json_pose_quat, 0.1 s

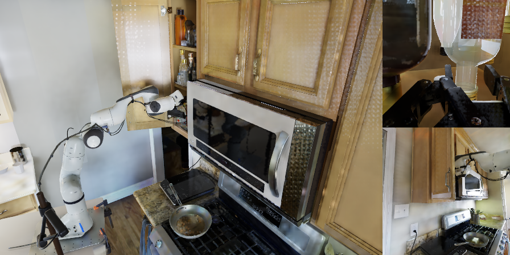R 816 134 745, 84 54 -10, -54 84 -2, 46. Camera 268 -1373 1243, 31 86 -41, 94 -35 -1
{"arm": {"position": [0.816, 0.134, 0.745], "rotation": [0.647, -0.215, 0.708, 0.184], "gripper": 0.046}}

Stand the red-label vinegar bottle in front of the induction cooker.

{"arm": {"position": [0.820, 0.132, 0.743], "rotation": [0.643, -0.209, 0.712, 0.189], "gripper": 0.006}}
